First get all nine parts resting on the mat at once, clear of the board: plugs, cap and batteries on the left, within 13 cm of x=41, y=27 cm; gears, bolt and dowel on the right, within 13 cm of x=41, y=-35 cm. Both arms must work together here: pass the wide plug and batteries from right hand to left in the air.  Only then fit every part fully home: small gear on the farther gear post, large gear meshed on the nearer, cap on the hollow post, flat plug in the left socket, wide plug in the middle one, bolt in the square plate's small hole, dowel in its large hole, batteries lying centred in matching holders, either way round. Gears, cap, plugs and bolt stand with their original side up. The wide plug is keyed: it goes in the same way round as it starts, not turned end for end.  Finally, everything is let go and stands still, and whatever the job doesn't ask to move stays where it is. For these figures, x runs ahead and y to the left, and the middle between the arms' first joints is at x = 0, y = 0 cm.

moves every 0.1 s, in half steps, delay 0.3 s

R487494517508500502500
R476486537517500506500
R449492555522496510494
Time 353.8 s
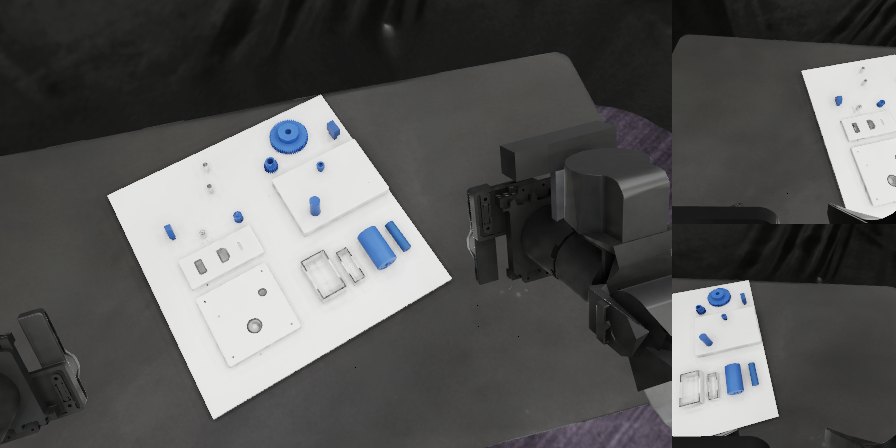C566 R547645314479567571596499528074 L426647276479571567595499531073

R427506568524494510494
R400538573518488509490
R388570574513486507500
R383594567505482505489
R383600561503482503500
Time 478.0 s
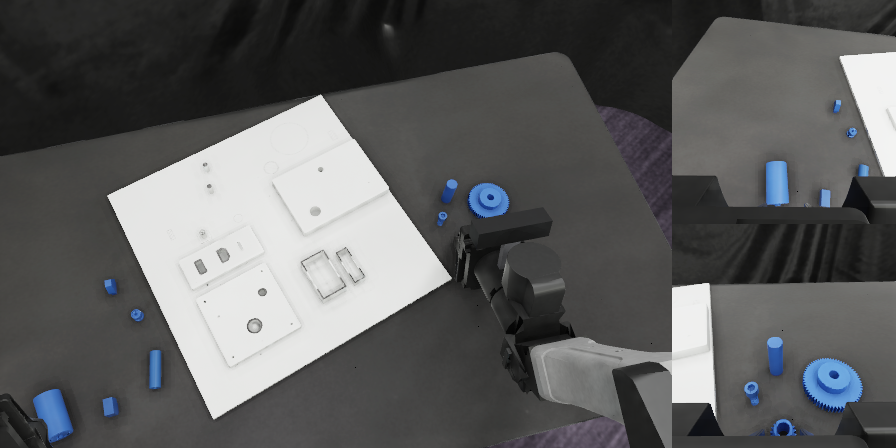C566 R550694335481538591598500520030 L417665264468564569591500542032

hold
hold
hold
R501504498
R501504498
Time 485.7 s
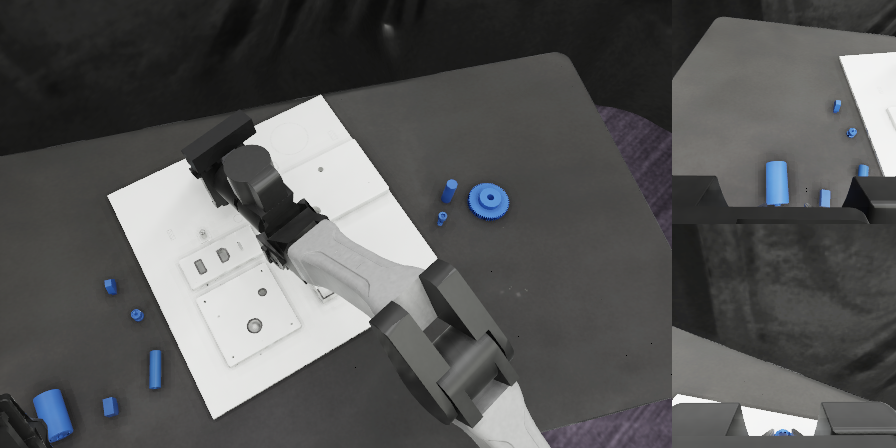C566 R450686362434522572574500568013 L417665264468564569591500542032

R497508503
R497508503
R497508503
R499508502
R501506498
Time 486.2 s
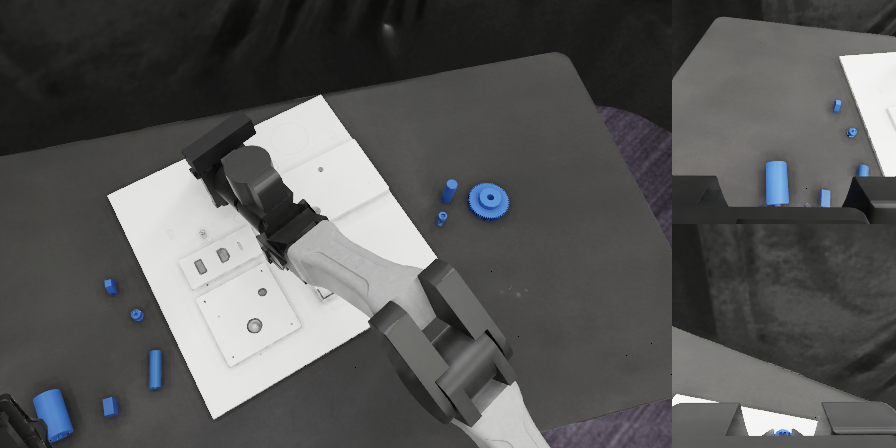C566 R450686363434521572574499568013 L417665264468564569591500542032

R501504498
hold
hold
hold
hold
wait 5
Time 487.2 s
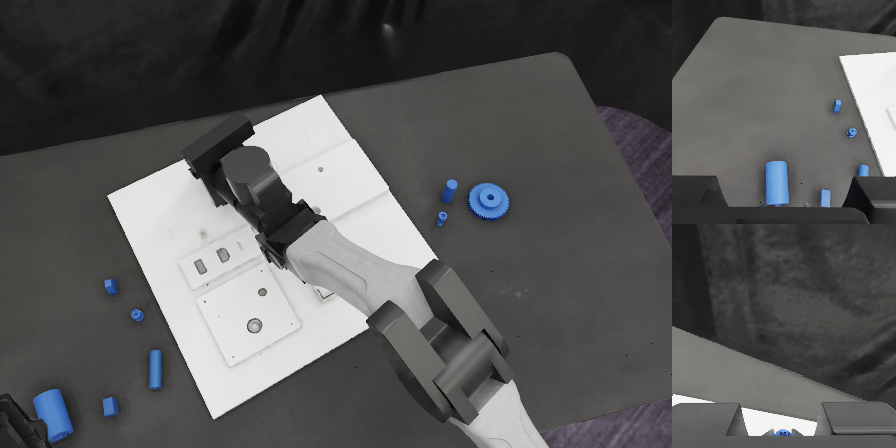C566 R450687363434521572574499568013 L417665264468564569591500542032

R500502500495500497490
R502504501493500494490
R502504501491500494490
R501504502491500494490
R501506502489500493490
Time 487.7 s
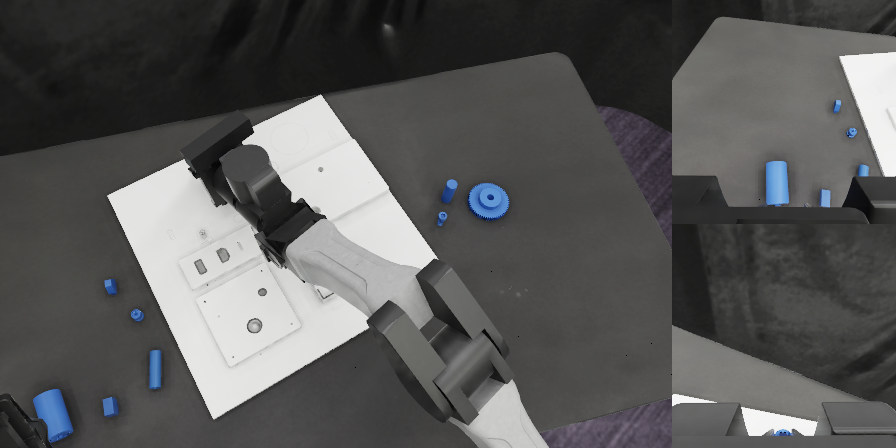C566 R450687363435524572574499568013 L417665264468564569591500542032

R501508502489500493490
R503508503491502496490
R503514503493502496490
R503520503493502496490
R503522503492502498490
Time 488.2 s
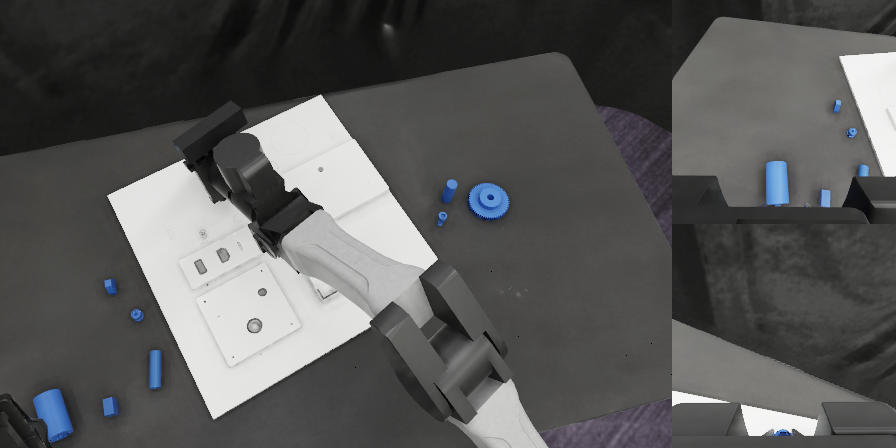C566 R449687363436530571574499568013 L417665264468564569591500542032

R503526503492502498490
R503528503494502498490
R503524503
R503520503
R504514501
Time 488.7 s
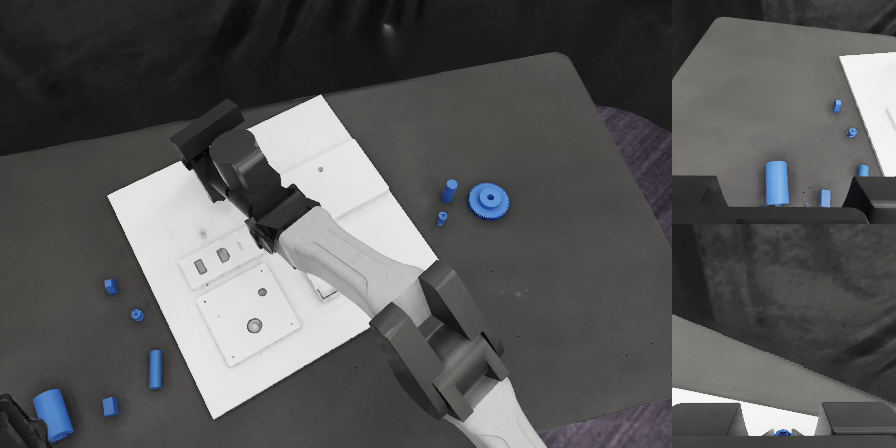C566 R449689364436533570574499568013 L417665264468564569591500542032

R504512501
R504512501
R504512501
R504512501
R504512501
R504510501
R504510501
R504508501
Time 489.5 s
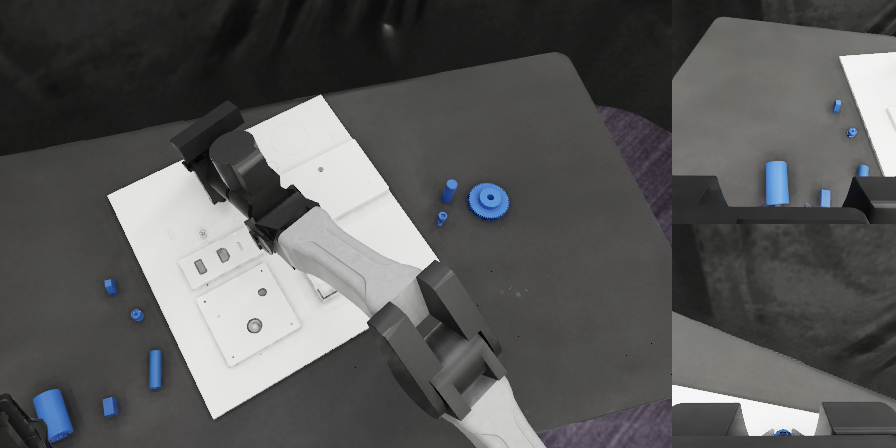C566 R449690364437534570574500567013 L417665264468564569591500542032

R504506501
R504504501
R502502501
hold
hold
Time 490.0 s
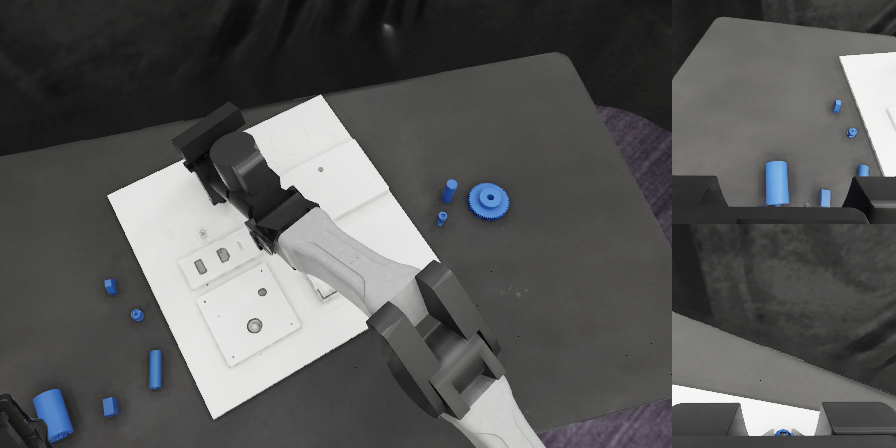C566 R449690364437534570574500567013 L417665264468564569591500542032

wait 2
R500500500
R501498498
R501498498499500498522
R500498500499500498522
R502498501499500498520
R499490504
R499486504
R499486504
R499486504
R499486504
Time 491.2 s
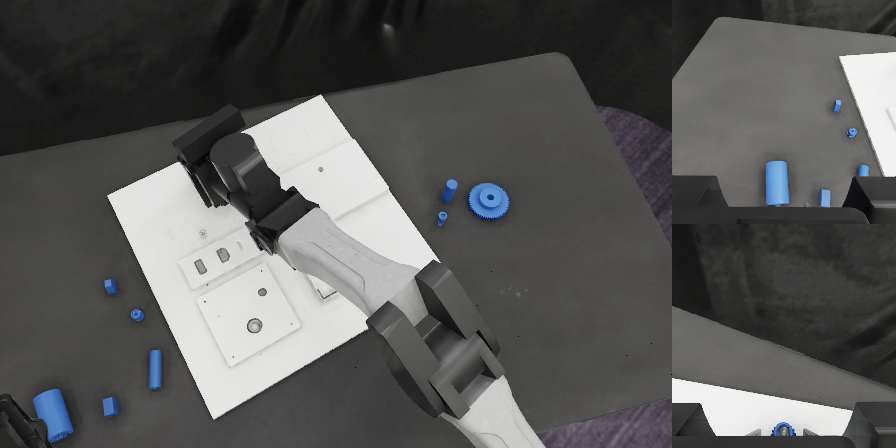C566 R450692363437536569574501567035 L417665264468564570591500542032

R499486504
R499486504
R497474503
R497460503
R497442503
R497426503505500505500
R501408504506502508500
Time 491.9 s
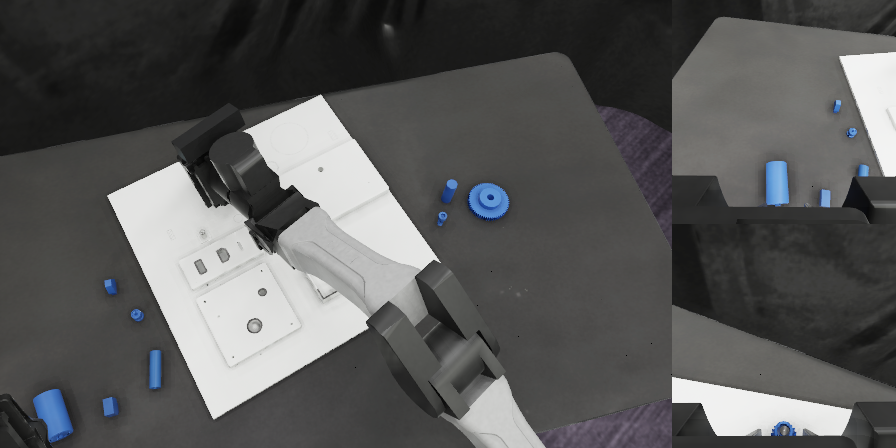C566 R450692363438538568574501567035 L417665264468564570591500542032

R505390505506504508500
R531362506513510514500
R558328509519518522500
R601336500519524522500
R631352503521530522500
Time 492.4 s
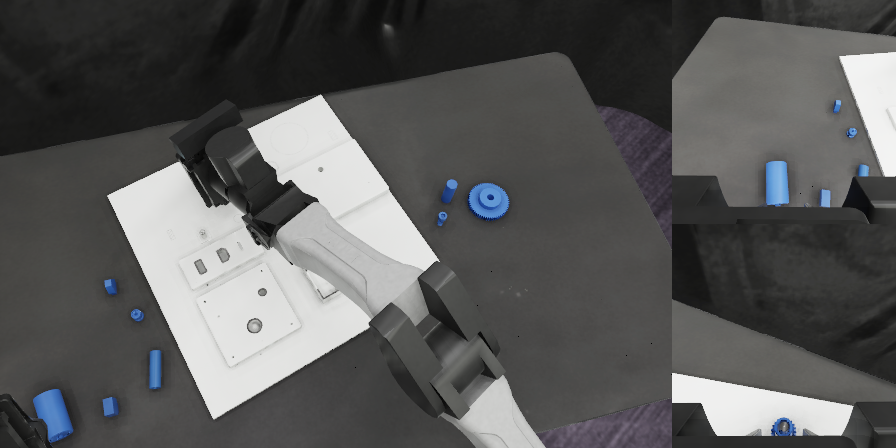C566 R451691362439542567574501567035 L417665264468564570591500542032

R653386500516532517500
R658418496511532513500
R654436486508530510500
R648442481506528508500
R644438480508528508505
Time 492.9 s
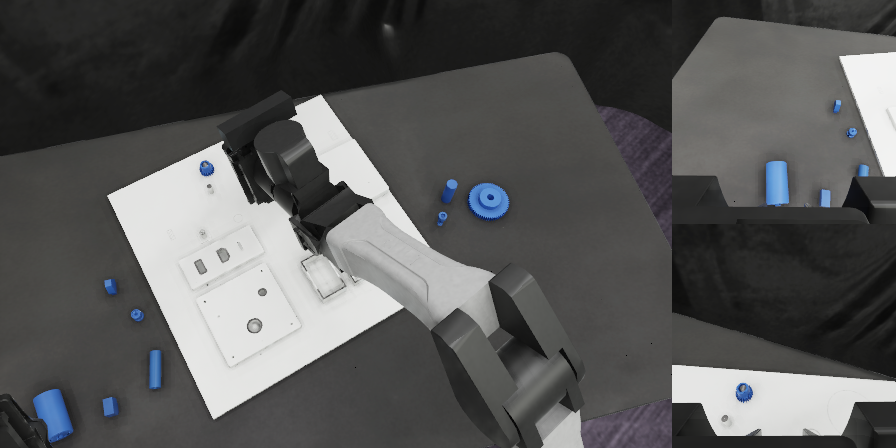C566 R480681357452545575584500554035 L417665264468564570591500542032

R641432481510528509505
R643430481512526509500
R643432481514526510500
R643438481513524507500
R641442481513522507500
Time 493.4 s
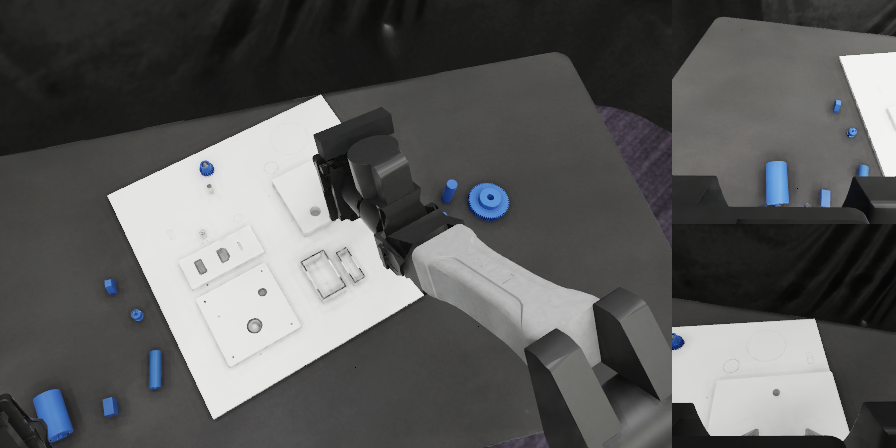C566 R512681350467552579592499539040 L417665264468564570591500542032

R637446480513520505500
R637454474509518504500
R631454480516518502500
R629454488520518501500
R596480496522512502500
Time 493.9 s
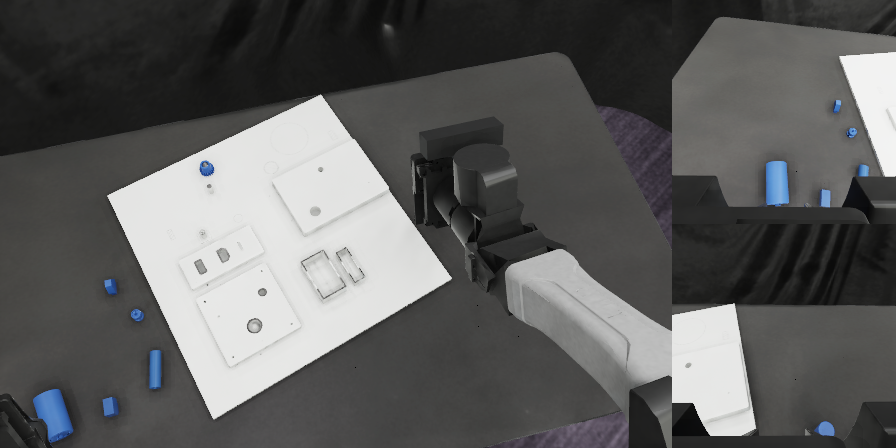C566 R540678347482552583598500521040 L417665264468564570591500542032

R562500508526508503500
R525526498516502502500
R501546488502496501500
R494534490
R495512497504496501500
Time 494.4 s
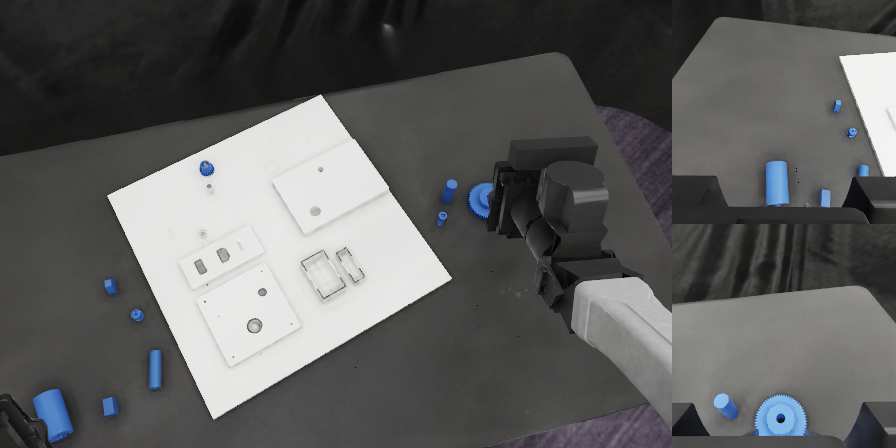C566 R562682344494552586600500507040 L417665264468564570591500542032

R493492502510496501500
R493484504512496501500
R495484505512496501500
R495484505512496501500
R495484505512496501500
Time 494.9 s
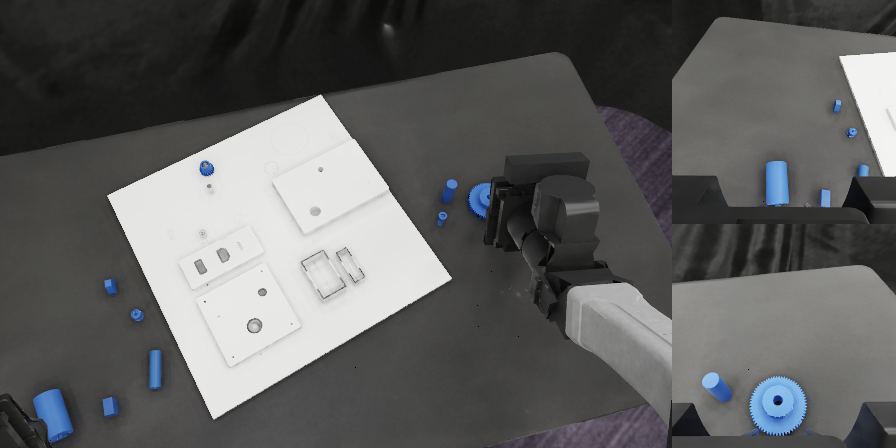C566 R562687342494555583600500507040 L417665264468564570591500542032

R494482507510496501500
R496480507508498500500
R498482508506498500500
R499486504
R499488502
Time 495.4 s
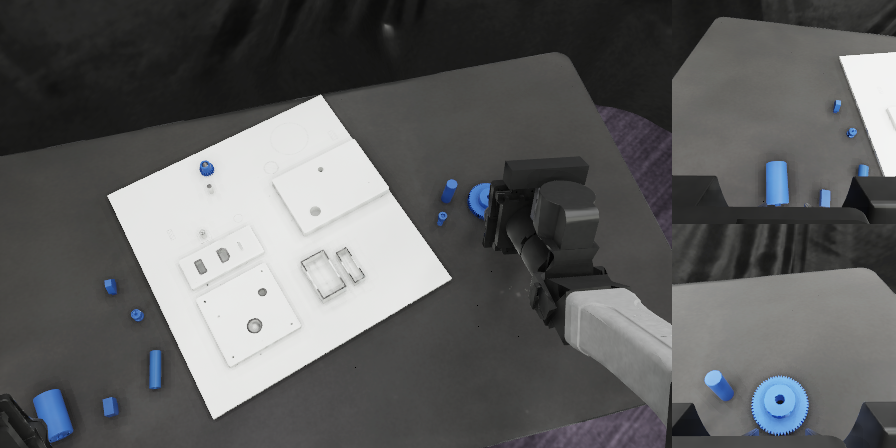C566 R561687342493552585600500508040 L417665264468564570591500542032

R500490500
R500492500
R500494500
hold
hold
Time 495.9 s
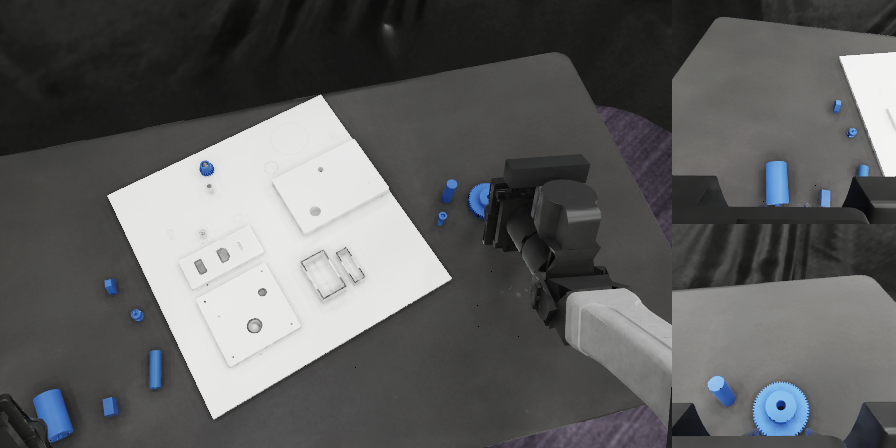C566 R561686343493551586600500509040 L417665264468564570591500542032

hold
R499502512500500500500
R496502524502500501500
R494504538
R493510550
R493520550502500501500
R493526544
R494524531
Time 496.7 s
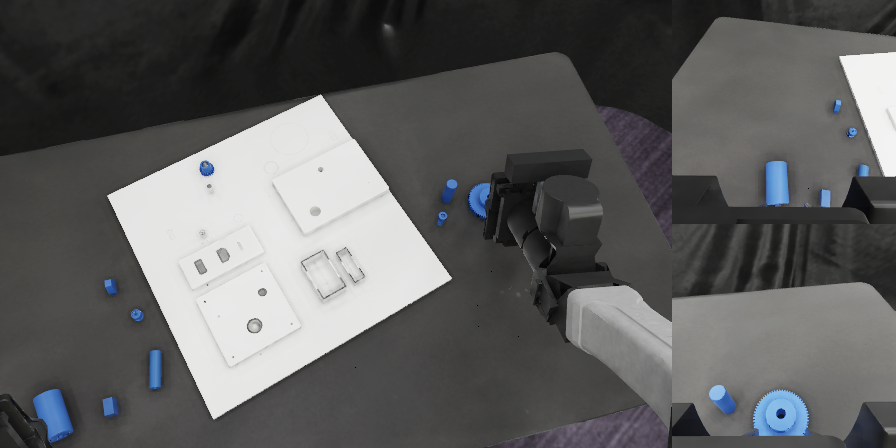C566 R561684347492549587600500509040 L417665264468564570591500542032

R493522527
R494520523
R495526519
R496530515
R495532511
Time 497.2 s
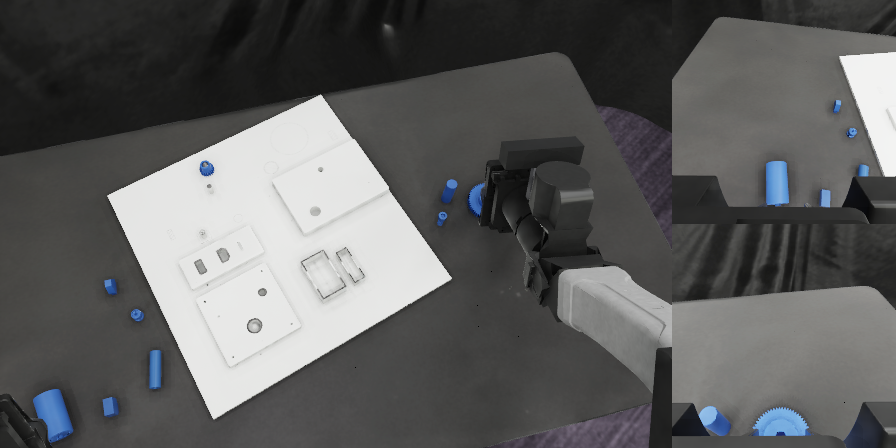C566 R561686350492549587600500509040 L417665264468564570591500542032

R496534507496500501500
R497536503494500500500
R496536501494500500500
R496534501494500500500
R496532501494500500500
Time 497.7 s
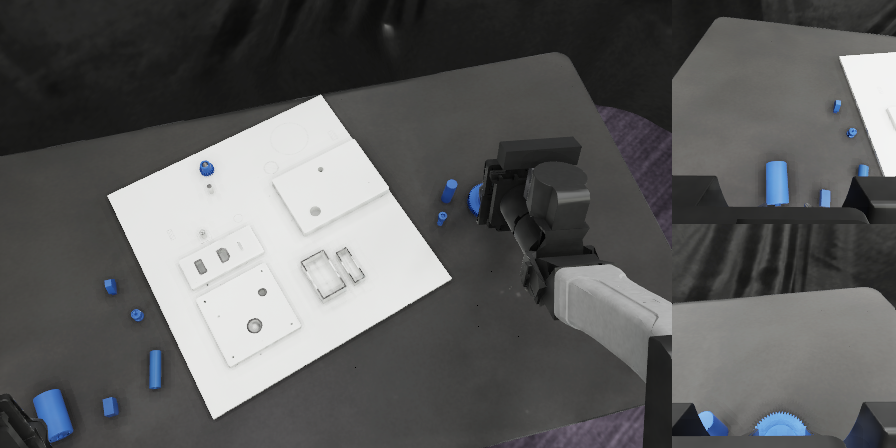C566 R561688351492548587600500509040 L417665264468564570591500542032

R496532501494500500500
R496532501494500500500
R496532501494500500500
R496526501
R497512503
R497498505
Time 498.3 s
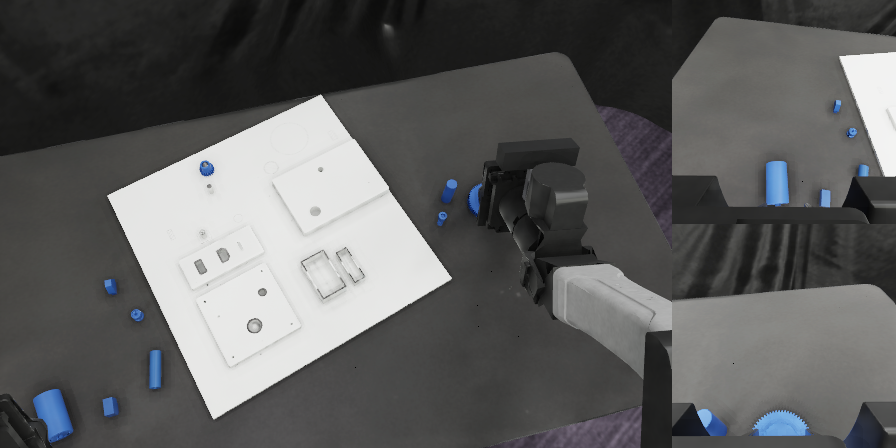C566 R561691351492550586600500509040 L417665264468564570591500542032

R498494506
R498494506
R498494506
R501494504
R499496502
hold
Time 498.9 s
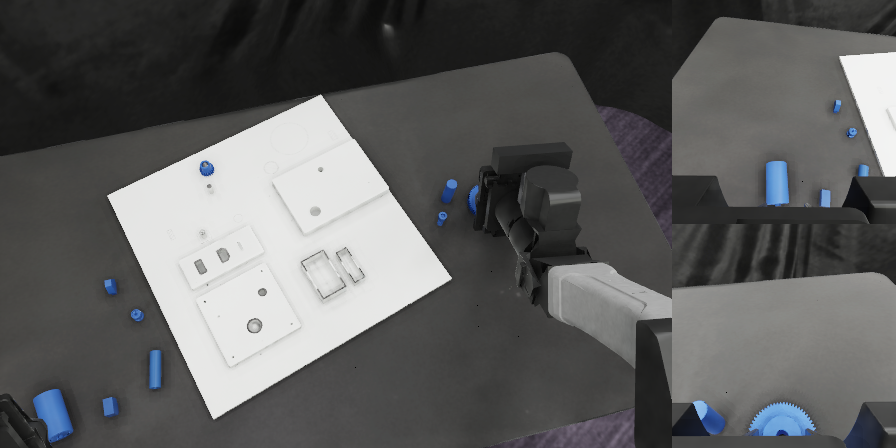C566 R560692351492551586600500509040 L417665264468564570591500542032

hold
hold
R502500501500502500481
R500500500500500500481
R500502500500500500490
R500502500500500500491
